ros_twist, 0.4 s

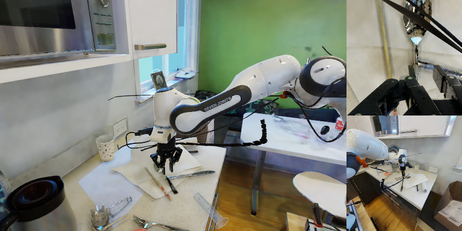R 645 -77 47, -2 1 -100, -60 -80 1, 32. Camera 331 530 556, 40 -84 -36, -91 -42 0

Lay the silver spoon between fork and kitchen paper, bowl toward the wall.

twist: {linear: {x: 0.000, y: -0.001, z: -0.023}, angular: {x: 0.00, y: 0.00, z: 0.00}}
gripper: {position: 0.032}
